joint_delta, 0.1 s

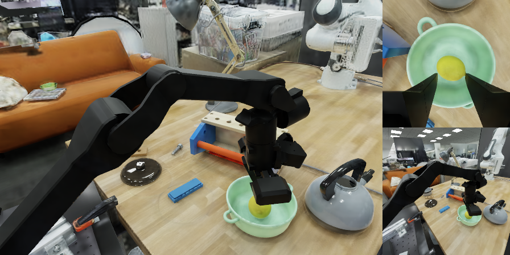R joints -16 142 126 -68 2 30, 480 -149 77, 7 -6 -100, -72 -69 -1, 44. Camera 96 -318 471, 63 61 -49, 68 -74 -5

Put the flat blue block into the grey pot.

R531464438539505485501
